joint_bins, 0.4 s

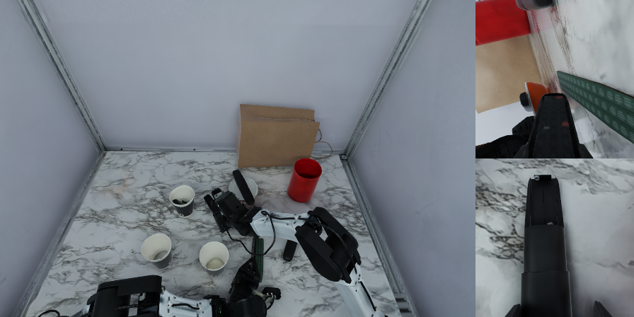R joints 48 132 88 -7 11 11, 402 3 16, 56 34 -75, 54 -84 2, 49. L joints -83 135 75 25 -59 69, 208 -92 43, 91 -31 -28, -20 26 -94, 35. Camera -88 -29 853, 68 -2 -73, -1 -100 2

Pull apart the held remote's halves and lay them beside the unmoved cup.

115 111 152 79 128 128 136 144 65 132 50 188 68 84
